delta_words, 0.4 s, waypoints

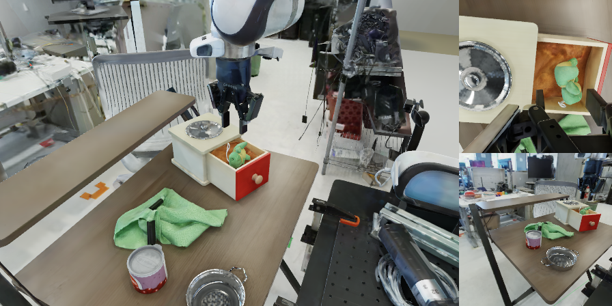R 11 362 648, 2 100 -1, 76 -3 -65, 50. Camera 528, 0 56 83, 100 0 0

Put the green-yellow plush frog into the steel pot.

R right 10 up 1 near 12 tipaway 1 cw 1 tipleft 1
